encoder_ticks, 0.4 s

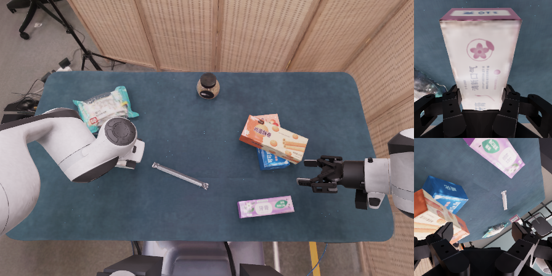R joints 19 2 -48 -143 53 109 26, 406 -292 175, 13 78 -61, -74 49 46, 85. L joints 14 6 -8 -147 57 145 4, 435 355 91, 5 48 -88, -100 6 -2, 52. Camera 245 -7 838, 35 2 -94, 7 -100 0
2260,2068,1498,422,2648,3285,2339,85,2209,2113,1960,372,2697,3698,2098,52

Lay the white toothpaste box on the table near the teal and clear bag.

2269,1866,1619,239,2450,3519,2204,85,2221,2176,1978,410,2747,3729,2104,30
